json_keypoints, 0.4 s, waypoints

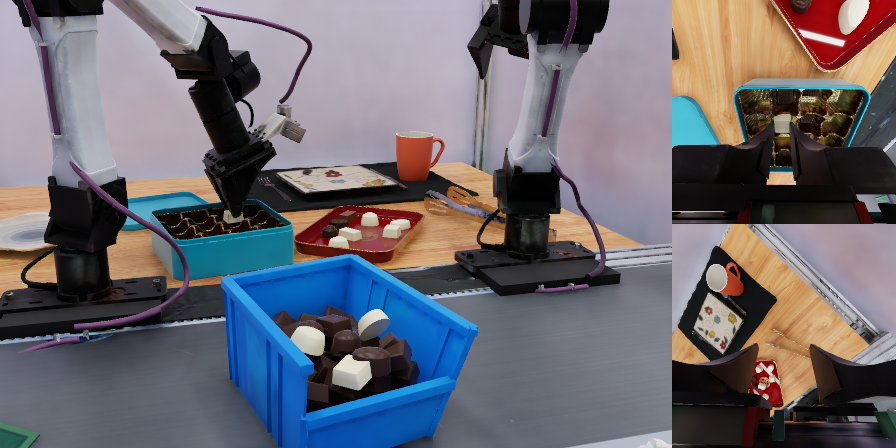R 266 -401 258, 56 -37 -74, -71 -67 -21, 84. L 205 91 69, 8 -37 -93, -98 -20 -1, 24. Camera -860 203 354, 93 -24 -29, -25 -97 0
{"right": {"points": [198.4, -356.6, 346.5, 303.3, -365.5, 268.7, 229.2, -435.7, 246.8]}, "left": {"points": [195.3, 135.3, 180.2, 183.6, 86.6, 68.9, 226.8, 95.3, 69.3]}}

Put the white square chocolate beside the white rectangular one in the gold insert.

{"right": {"points": [199.0, -356.3, 347.3, 303.7, -365.8, 269.4, 229.1, -435.5, 247.5]}, "left": {"points": [190.3, 139.2, 171.6, 169.6, 90.9, 59.8, 227.6, 102.8, 59.5]}}
